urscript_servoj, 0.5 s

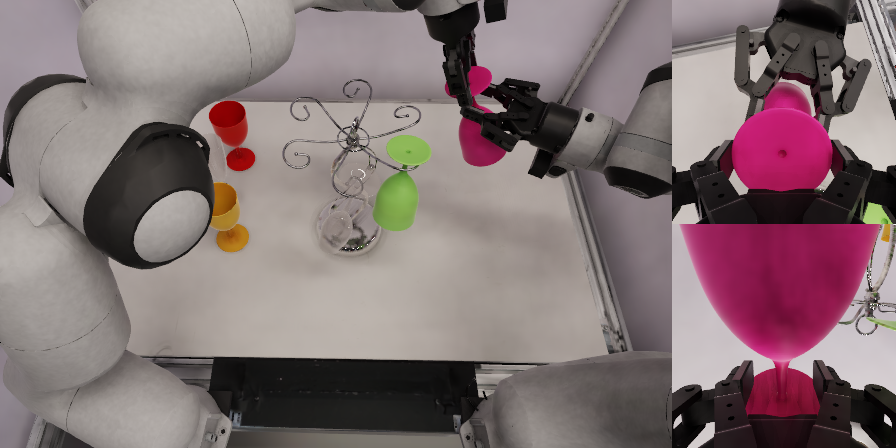R joints 10 -13 -28 -150 93 99 -9, 477 -210 376, 43 90 2, -90 43 -9, 47. L joints -23 17 -19 -86 -17 112 21, 485 -190 406, -10 -39 -91, -98 22 1, 73. Camera -98 9 947, 50 2 -87, 3 -100 -1
servoj([0.1795, -0.2356, -0.4949, -2.6205, 1.6208, 1.7348, -0.1607]) # right
rq_move(114) # right
servoj([-0.3951, 0.2971, -0.3390, -1.4953, -0.2925, 1.9530, 0.3750]) # left
rq_move(37) # left

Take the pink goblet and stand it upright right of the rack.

servoj([0.1920, -0.2334, -0.4966, -2.6090, 1.6218, 1.7400, -0.1506]) # right
rq_move(157) # left
